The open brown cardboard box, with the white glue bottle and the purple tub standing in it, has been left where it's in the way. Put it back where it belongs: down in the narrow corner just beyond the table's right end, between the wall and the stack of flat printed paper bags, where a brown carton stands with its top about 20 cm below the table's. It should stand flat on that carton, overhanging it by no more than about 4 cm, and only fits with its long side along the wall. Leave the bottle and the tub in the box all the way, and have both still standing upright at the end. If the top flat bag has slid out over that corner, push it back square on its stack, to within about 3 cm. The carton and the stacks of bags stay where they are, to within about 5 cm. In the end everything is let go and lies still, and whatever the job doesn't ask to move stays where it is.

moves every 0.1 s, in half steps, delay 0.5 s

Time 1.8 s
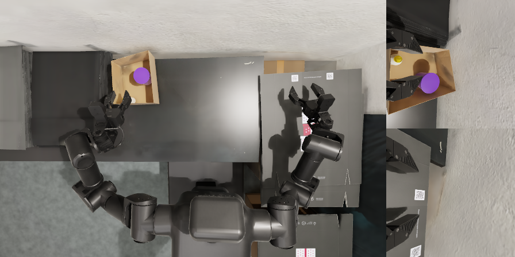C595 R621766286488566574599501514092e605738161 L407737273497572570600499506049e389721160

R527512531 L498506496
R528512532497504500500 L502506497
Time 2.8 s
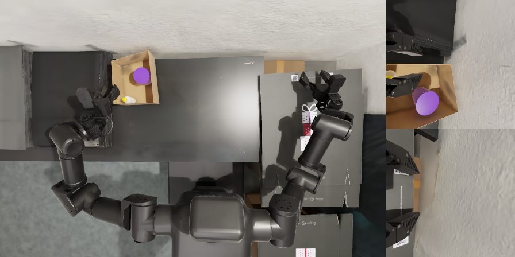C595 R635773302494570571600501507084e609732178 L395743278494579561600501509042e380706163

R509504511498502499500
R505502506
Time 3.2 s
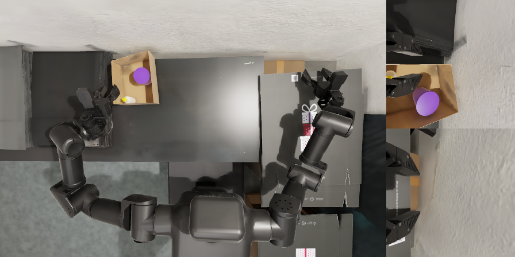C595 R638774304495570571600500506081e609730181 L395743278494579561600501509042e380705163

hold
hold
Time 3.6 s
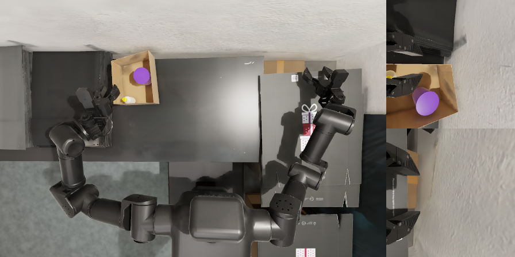C595 R639774306496570571600500506081e609730183 L395743278494579561600501509042e380704163

R500510507
R500518514
R496534527
R494548535
R496546517
R498534499
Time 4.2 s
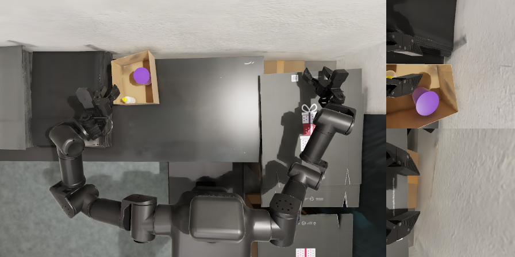C595 R639775306497571571600500505081e609730183 L395743278494579561600501509042e380704163

R509516467
R514508439499504502500
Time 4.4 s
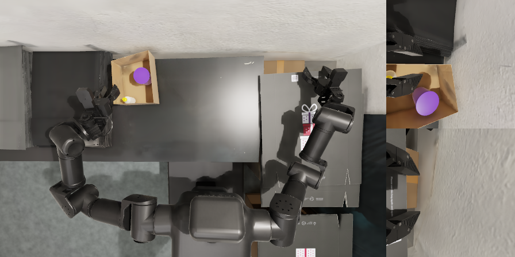C595 R639777308497571571600499505081e608729185 L395743278494579561600501509042e380704163

R518508422
R517506424500504500500
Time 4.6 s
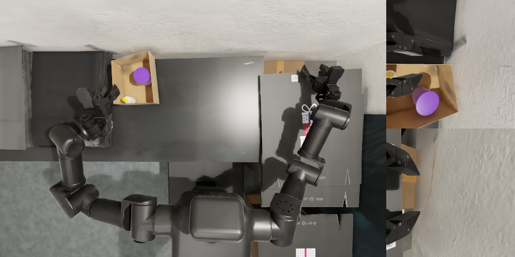C595 R639782311497571571600499505081e607729187 L395743278494579561600501509042e380704163

R514506432500504500500
R512504438
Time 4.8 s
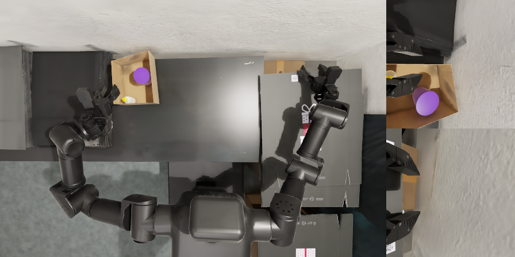C595 R639784310496570571600499506081e607730186 L395743278494579561600501509042e380704163

R509502450497504500500
R506500457
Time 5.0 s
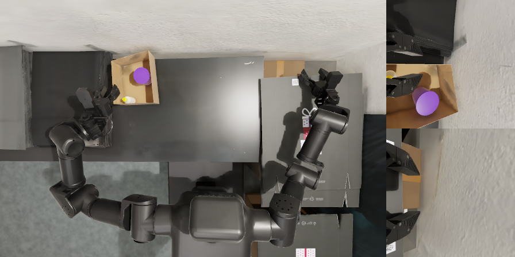C595 R641784304497570571600500504081e607732181 L395743278494579561600501509042e380704163

R503496465
R506496465
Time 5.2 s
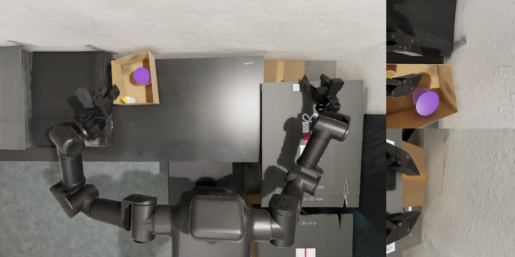C595 R642784297498570571600499503081e608734174 L395743278494579561600501509042e380704163

R495464472
R486434478
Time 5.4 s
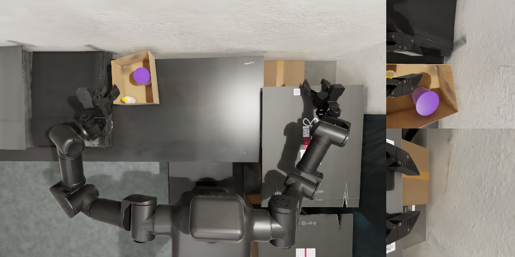C595 R644784292499570571600499502081e608735170 L395743278494579561600501509042e380704163

R462410485
R440410482
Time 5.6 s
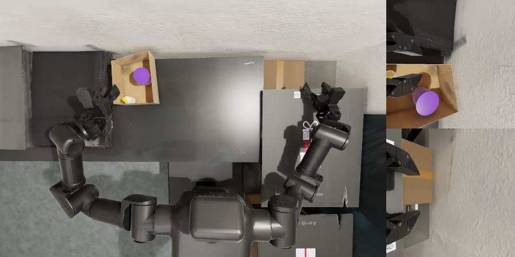C595 R644784288500571571600499501081e608735166 L395743278494579561600501509042e380704163

R422412479
R419412479
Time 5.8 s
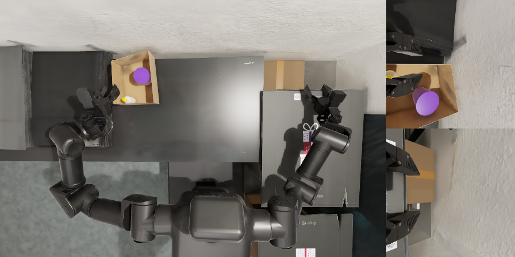C595 R644783285500571570600500500081e608736164 L395743278494579561600501509042e380704163

R451444490
R483476503
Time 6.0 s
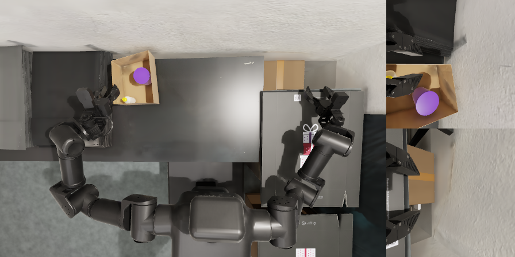C595 R642775282500572570600500500081e609735163 L395743278494579561600501509042e380704163

hold
hold
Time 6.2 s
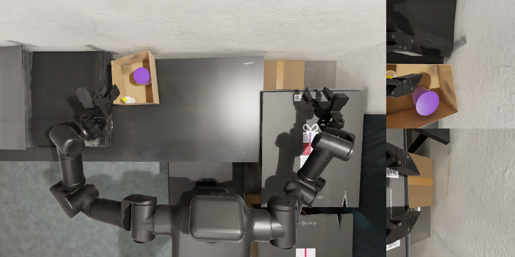C595 R636767280500572570600500500081e608736163 L395743278494579561600501509042e380704163

hold
L500508503
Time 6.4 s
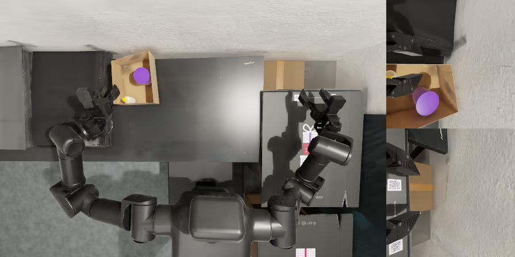C595 R629760278500572570600500500081e607737163 L395743278494579561600501509042e380704163

L498514506
L498532513
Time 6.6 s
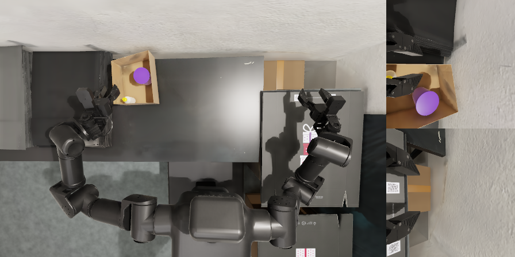C595 R628758278500571570600500501081e606737164 L395743278494579561600501509042e380704163

L497544522
L499552522
L498554523
L499550522
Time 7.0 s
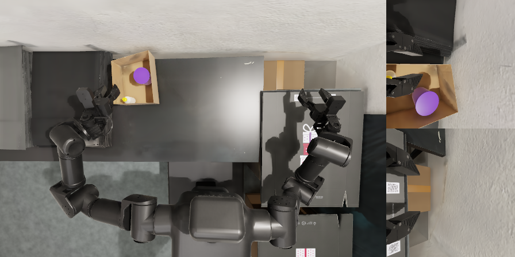C595 R627758278500571570600500501081e606737164 L395744279494579561600501509042e380705163

L499544519
L498532516
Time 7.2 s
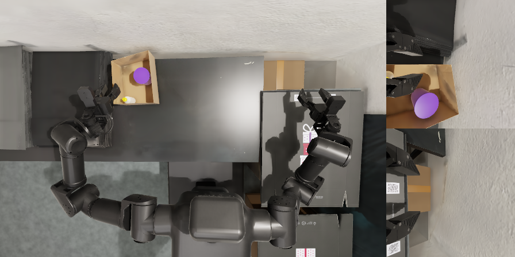C595 R627758278500571570600500501081e606737164 L395747280494579561600501509042e380705163

L499526512
L499516509501500498480
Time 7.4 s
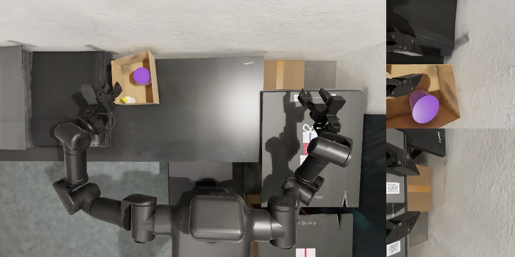C595 R627758278500571571600500501081e606737164 L394752283494579561600501509042e381706165

L500512507501500498480
L498508503500498500475
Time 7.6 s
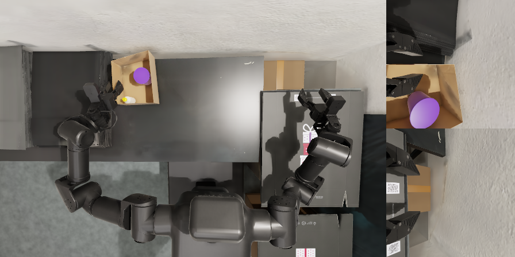C595 R627758278500571571600500501081e606737164 L394757285494579561600501509042e381708166

L500506500500498500483
L499500502500500500486
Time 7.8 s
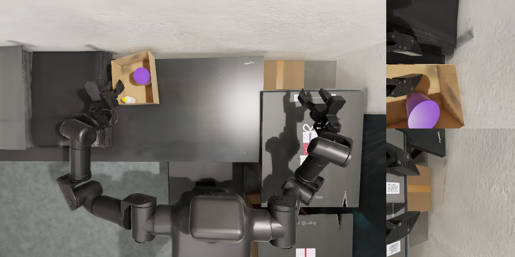C595 R627758278500571571600500501081e606737164 L394760286494579561600501509042e382708167

L500500500500500500491
L499502502500500500494
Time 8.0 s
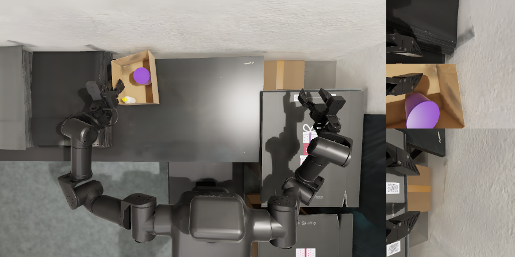C595 R627758278500571571600500501081e606737164 L394762287494579561600500509034e382709167

hold
hold
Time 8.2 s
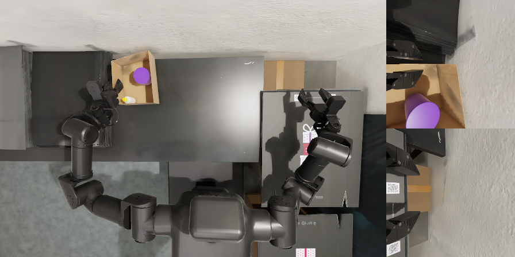C595 R627758278500571571600500501081e606737164 L394762287494579561600500509020e382709167

L500500500
L500502500500500500493
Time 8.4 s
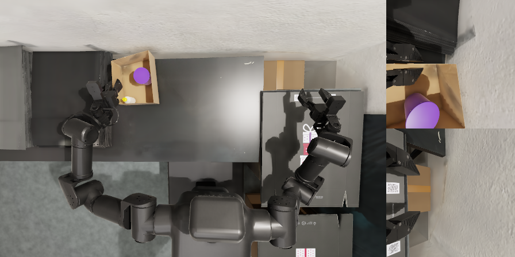C595 R627758278500571571600500501081e606737164 L394763287494579561600500509012e383709167

L500502500500500500493
hold
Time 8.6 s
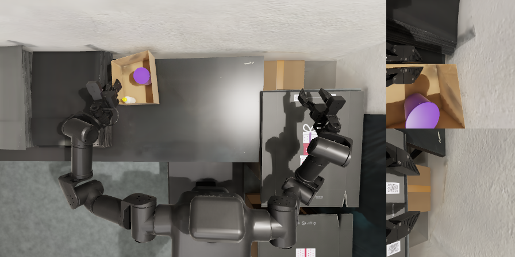C595 R627758278500571571600500501081e606737164 L394763287494579561600500509008e383709167

L500504500
L500500500
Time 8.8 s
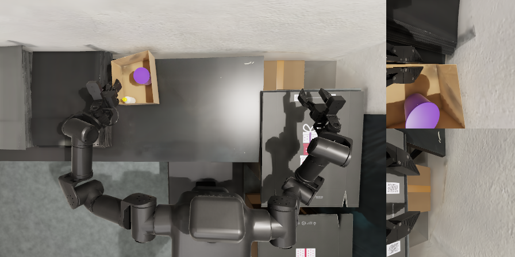C595 R627758278500571571600500501081e606737164 L394763287494579561600500509008e383709167

L501494498
L501484498
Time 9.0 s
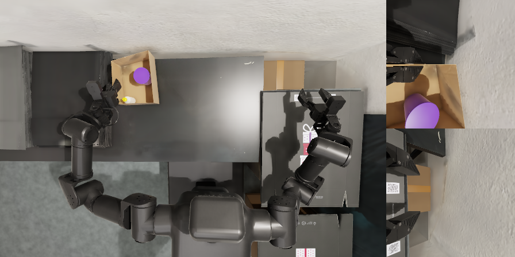C595 R627758278500571571600500501081e606737164 L394763288494579561600500509004e383709167

L500474500
L499466504
L498460506
L498466506
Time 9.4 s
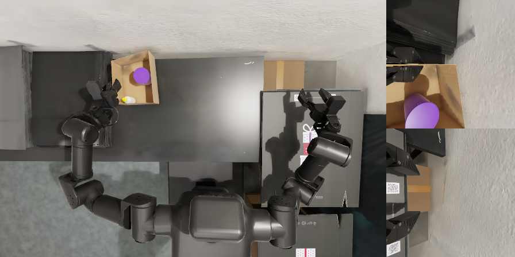C595 R627758278500571571600500501081e606737164 L394763288494579561600500509003e383709167

L498474506
L499482504
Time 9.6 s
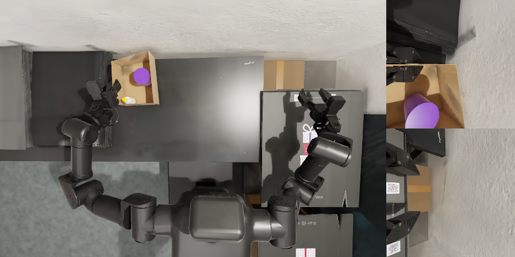C595 R627758278500571571600500501081e606737164 L394762287494580560600500509003e382709167

L499486504
L501488506
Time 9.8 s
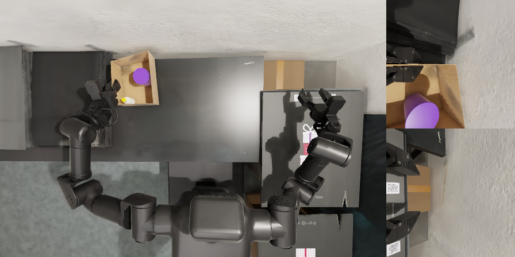C595 R627758278500571571600500501081e606737164 L394760287494580560600500509003e382708168

L501490506
L499490504
